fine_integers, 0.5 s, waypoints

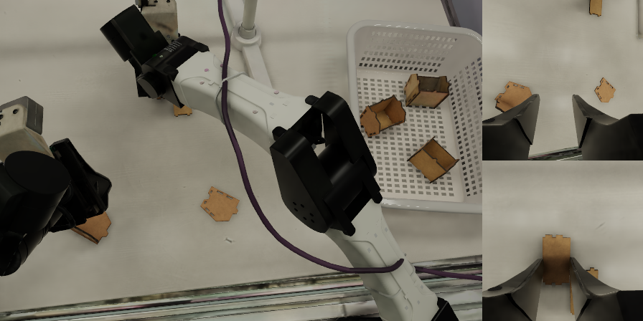R 456 81 18, 64 7 -76, 12 -99 0, 31. L 212 161 136, 73 -15 -67, 17 -91 39, 38. Camera 21 5 719, 37 -9 -93, -2 -100 9
45581,8113,1817,-29083,-1745,-10725,3125,21187,16102,13560,25850,4552,10904,3761

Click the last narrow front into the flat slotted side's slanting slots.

46544,8358,1723,-28878,-1573,-11339,1906,23483,13395,13616,23709,7513,11991,3764
